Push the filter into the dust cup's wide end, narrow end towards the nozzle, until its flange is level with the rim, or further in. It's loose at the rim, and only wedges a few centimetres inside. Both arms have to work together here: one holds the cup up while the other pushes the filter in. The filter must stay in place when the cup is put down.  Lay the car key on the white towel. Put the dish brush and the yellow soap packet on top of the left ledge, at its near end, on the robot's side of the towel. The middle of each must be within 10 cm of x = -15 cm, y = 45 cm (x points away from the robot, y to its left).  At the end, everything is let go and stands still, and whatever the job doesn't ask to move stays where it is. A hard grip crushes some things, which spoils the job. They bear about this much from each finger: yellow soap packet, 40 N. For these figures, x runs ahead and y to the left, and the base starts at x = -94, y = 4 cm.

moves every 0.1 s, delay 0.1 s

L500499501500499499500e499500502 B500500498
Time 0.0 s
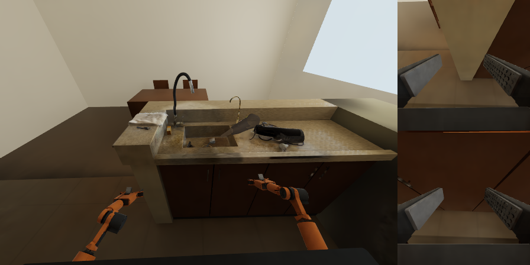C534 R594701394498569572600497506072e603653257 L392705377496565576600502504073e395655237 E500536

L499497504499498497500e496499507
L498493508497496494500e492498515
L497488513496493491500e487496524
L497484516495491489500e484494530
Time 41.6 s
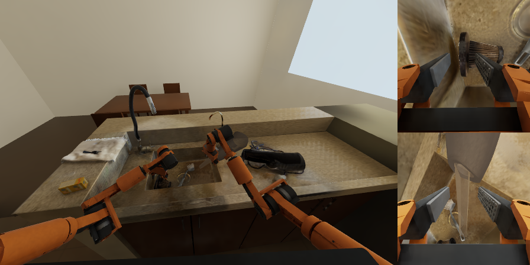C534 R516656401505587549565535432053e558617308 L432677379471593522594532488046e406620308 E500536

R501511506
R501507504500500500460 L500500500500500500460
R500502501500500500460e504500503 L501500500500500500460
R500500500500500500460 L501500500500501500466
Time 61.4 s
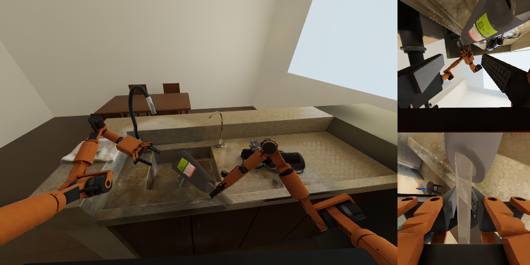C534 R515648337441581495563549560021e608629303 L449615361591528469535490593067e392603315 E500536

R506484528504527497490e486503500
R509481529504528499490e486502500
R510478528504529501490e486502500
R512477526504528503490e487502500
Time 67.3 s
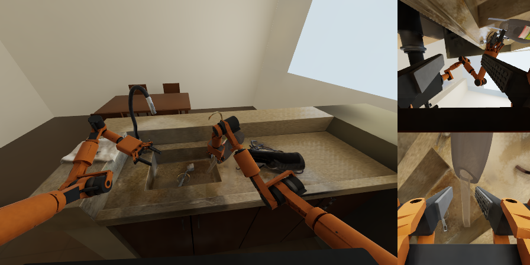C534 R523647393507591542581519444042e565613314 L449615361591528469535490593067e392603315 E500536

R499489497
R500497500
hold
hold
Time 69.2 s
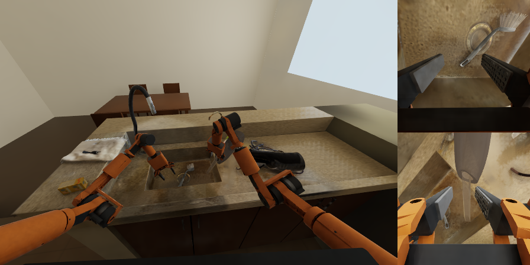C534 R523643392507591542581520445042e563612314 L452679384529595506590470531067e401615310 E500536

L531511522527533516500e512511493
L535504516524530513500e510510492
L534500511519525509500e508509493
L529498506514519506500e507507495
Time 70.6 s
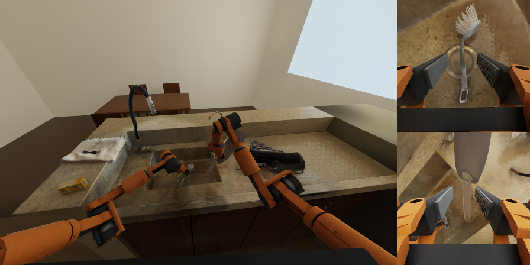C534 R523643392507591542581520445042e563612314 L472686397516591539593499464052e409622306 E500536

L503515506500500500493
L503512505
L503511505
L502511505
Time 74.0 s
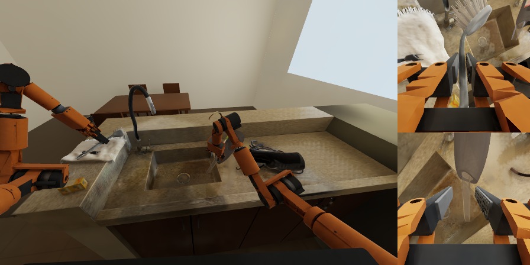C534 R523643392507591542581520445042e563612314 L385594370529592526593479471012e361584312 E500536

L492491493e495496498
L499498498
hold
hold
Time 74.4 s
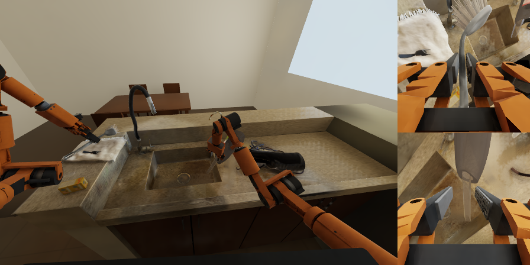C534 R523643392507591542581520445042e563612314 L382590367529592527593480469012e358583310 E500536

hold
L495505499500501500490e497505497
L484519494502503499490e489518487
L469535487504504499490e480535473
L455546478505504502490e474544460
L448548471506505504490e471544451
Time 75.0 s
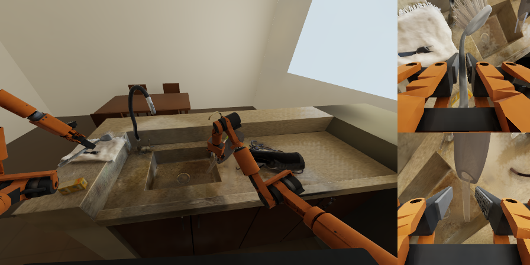C534 R523643392507591542581520445042e563612314 L373599363530590530591482463012e353591303 E500536

L446543466506505507490e471539447
L449535465506504509490e475530448
L460525470505504509490e480521457
L475514481502502506490e488511473
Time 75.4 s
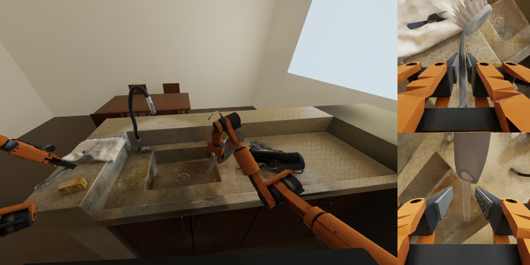C534 R523643392507591542581520445043e563612314 L353615349523590536589496454012e343606283 E500536

L490505492e495503490
L498501498
hold
hold
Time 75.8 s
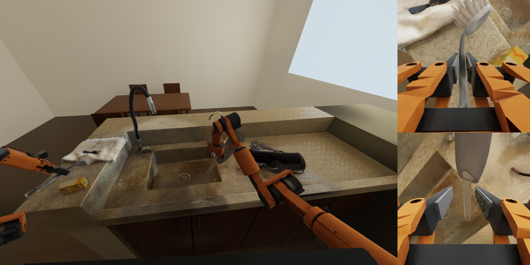C534 R523643392507591542581520445043e563612314 L349618345520591537589499453012e341609277 E500536

hold
L500507500
L500514500
L500514500
L500511500
L500509500
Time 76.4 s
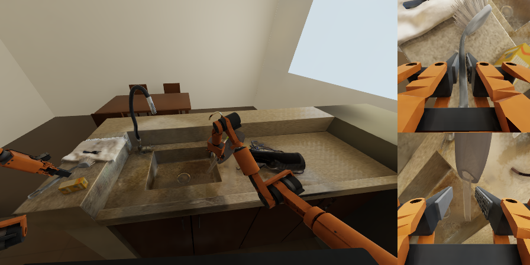C534 R523643392507591542581520445043e563612314 L349622346520591537588499453012e342611275 E500536

L500508500
L500504500500500500527
L500501500500500500527
L500500500500500500524
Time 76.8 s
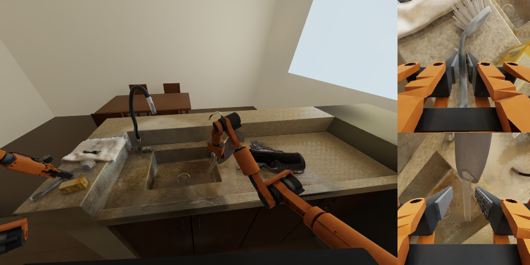C534 R523643392507591542581520445043e563612314 L349624346520591537588499453023e343613274 E500536

L500500500500500500507
hold
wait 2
L499491498
L498482497
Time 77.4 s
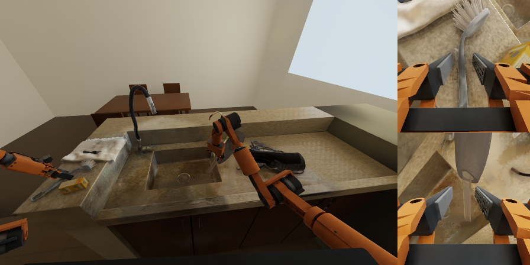C534 R523643392507591542581520445043e563612314 L349624345520591537588499453037e342612275 E500536

L498478496e499488513
L497477496e499487513
L498478497
L498479497
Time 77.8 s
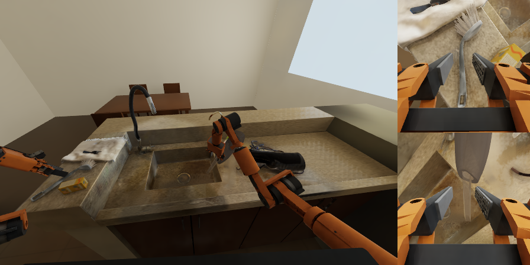C534 R523643392507591542581520445043e563612314 L348615344520591537588499453037e341608278 E500536

L499488498
L499496499
hold
hold
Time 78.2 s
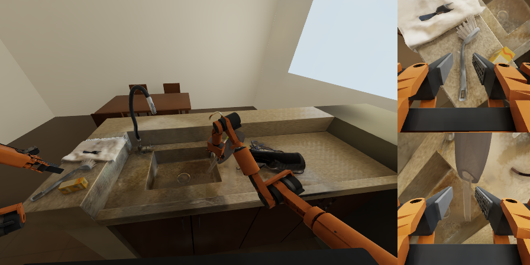C534 R523643392507591542581520445043e563612314 L347610343520590538588500453037e340604280 E500536

hold
hold
hold
hold
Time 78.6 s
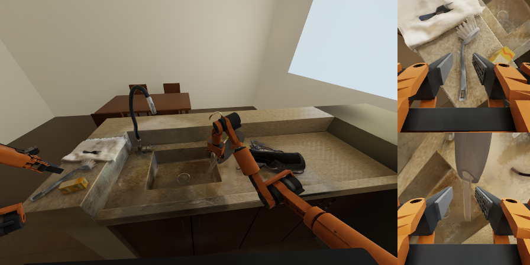C534 R523643392507591542581520445043e563612314 L347610343520590538588500453037e340604280 E500536

hold
hold
hold
hold
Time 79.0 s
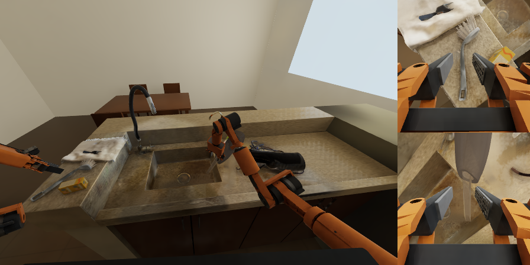C534 R523643392507591542581520445043e563612314 L347610343520590538588500453037e340604280 E500536

hold
hold
hold
hold
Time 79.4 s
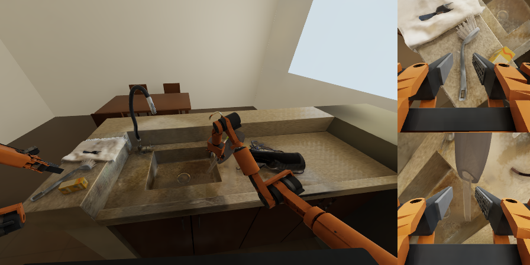C534 R523643392507591542581520445043e563612314 L347610343520590538588500453037e340604280 E500536

done
